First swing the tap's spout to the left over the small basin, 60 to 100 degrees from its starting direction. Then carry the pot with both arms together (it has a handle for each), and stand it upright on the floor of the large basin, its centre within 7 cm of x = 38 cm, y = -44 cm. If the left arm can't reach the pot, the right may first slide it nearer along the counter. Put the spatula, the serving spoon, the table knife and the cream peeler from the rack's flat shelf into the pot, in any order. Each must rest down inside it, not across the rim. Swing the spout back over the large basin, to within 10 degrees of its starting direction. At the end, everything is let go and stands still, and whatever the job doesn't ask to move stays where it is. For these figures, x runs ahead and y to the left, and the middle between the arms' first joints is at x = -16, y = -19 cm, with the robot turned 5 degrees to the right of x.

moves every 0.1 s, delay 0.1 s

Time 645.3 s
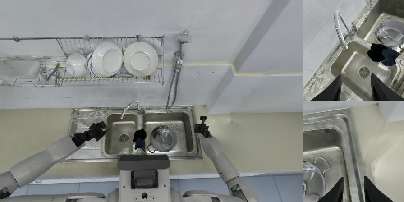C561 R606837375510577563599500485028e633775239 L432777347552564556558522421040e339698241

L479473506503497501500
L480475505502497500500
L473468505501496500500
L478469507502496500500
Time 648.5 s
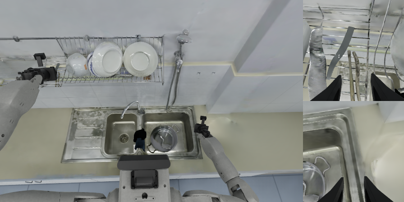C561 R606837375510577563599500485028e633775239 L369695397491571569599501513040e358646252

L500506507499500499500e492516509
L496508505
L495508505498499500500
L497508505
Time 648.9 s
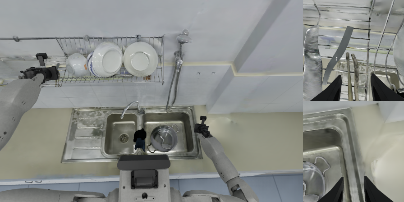C561 R606837375510577563599500485028e633775239 L369698399492572568599499513040e356650255

L498505505498499501500e496510509
L500501504e495512507
L500501503
L495505500
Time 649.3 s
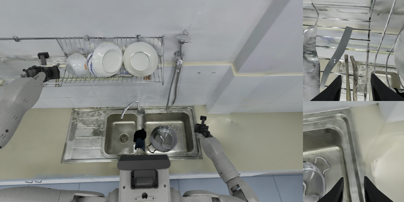C561 R606837375510577563599500485028e633775239 L370699401491573567599500513040e355653258

L497502500
L498499500
L498499501
L498499501
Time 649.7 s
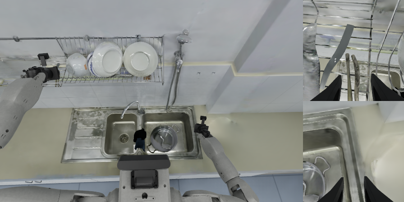C561 R606837375510577563599500485028e633775239 L369700401491574567599500514040e355653258

hold
hold
hold
L499508505496499499500
L498516510493498499500
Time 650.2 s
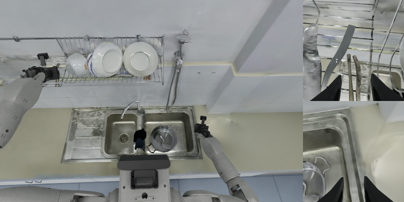C561 R606837375510577563599500485028e633775239 L368700401491575565599500514040e354655260

L497524514495498499500
L496531514497499498500e496520518
L494529510e496517513
L497520508
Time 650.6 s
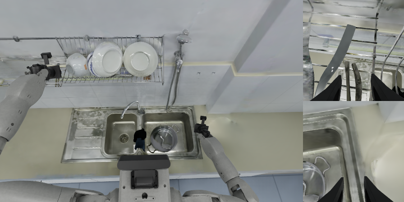C561 R606837375510577563599500485028e633775239 L368709407490578561599500515040e354659266

L498510504500500500461
L499502502501500500461
L501499501501500500476
L501499501500500500476
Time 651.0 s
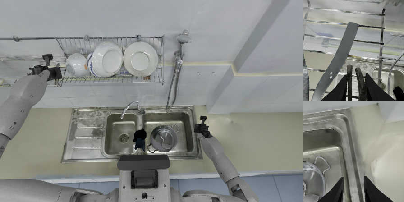C561 R606837375510577563599500485028e633775239 L367711407489578561599501516025e354661268

L501499501500500500476
L501494508
L500488515
L500474514501500500490
L502463510502501500490e505494505
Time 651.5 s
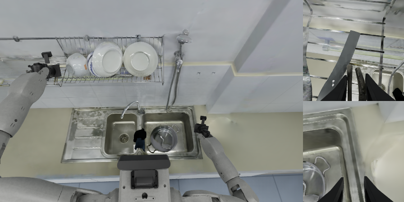C561 R606837375510577563599500485028e633775239 L366709411489578561599500516025e355660270

L501453503504501501490e502495497
L499445500506501501490
L497466497503501500490
L498485499
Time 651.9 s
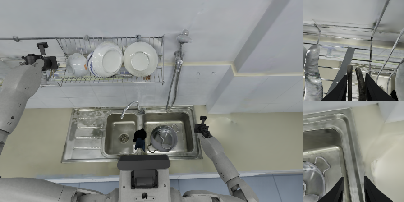C561 R606837375510577563599500485028e633775239 L367692412490575565599500514025e357657270

L500498499
L500503499
L500502499
L500502499
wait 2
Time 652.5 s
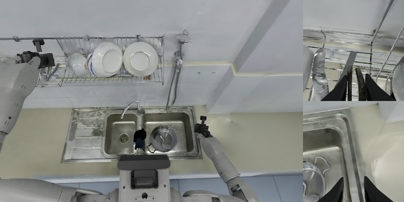C561 R606837375510577563599500485028e633775239 L366689412490574566599500515025e356657269

hold
hold
L504498486502506503490
L507497471504512505490
L506496471504511502490
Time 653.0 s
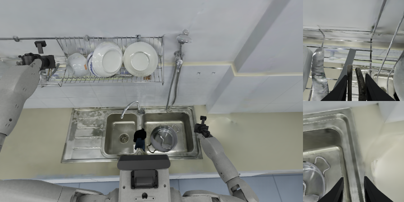C561 R606837375510577563599500485028e633775239 L368691409491574567600504508025e355658266

L504490472506511502490
L504492469506513505490e485513464
L509494472504511502490e491503468
L507494469506512504490e490509466
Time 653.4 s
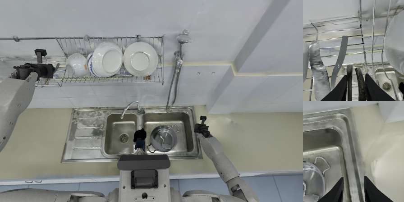C561 R606837375510577563599500485028e633775239 L370691398500571570599507493025e347667254

L512489464508516506490e485522462
L514488467508515504490e487522464
L513498462507514502490e484533462
L516504457507514500490e484541459
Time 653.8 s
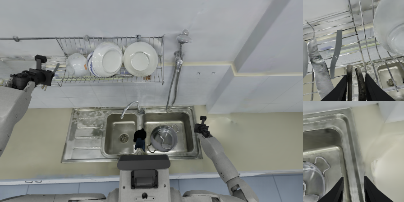C561 R606837375510577563599500485028e633775239 L371691388505568573597513481025e345670244

L520504455508515499490e486536455
L524507451509516498490e491523446
L528512445510516496490e497507436
L532517439510517495490e502496428
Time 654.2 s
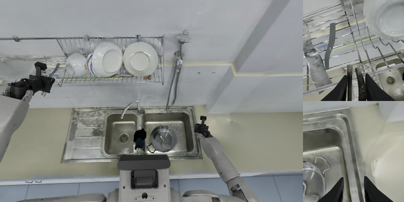C561 R606837375510577563599500485028e633775239 L373693382510566574596513475025e343674238

L535523435511518494490e505492422
L536528430511518493490e508490418
L530523437511516494490e508491427
L531527435511516493490e510492425
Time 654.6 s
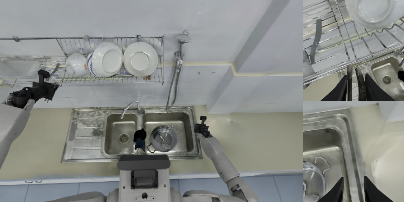C561 R606837375510577563599500485028e633775239 L379698374519562576594512467025e343673228

L532533436510515492490e510494429
L534539437510514492490e511496434
L534541441510513492490e511498440
L534543449508511492490e508501452
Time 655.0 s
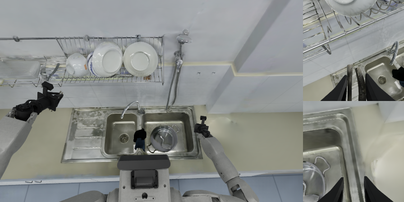C561 R606837375510577563599500485028e633775239 L385708363530557577590509458025e345672216

L533543459507508493490e506503466
L529537472505505495490e503504481
L522526488503502498490
L515521498504501499490
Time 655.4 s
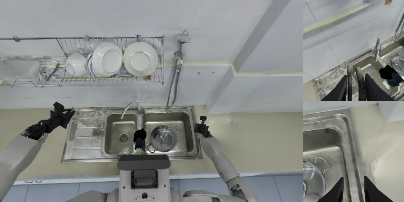C561 R606837375510577563599500485028e633775239 L396723351540550577587505451025e347673208

L514530497502501498490
L518535495501502497490
L520533496501502497490
L518532496501501498490
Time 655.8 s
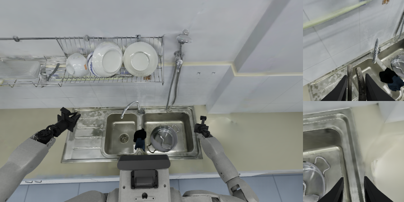C561 R606837375510577563599500485028e633775239 L401734351541546578587505451025e345676210

L518532496501502498490
L519532496501502497490
L519532497501501497490
L521532497501501497490
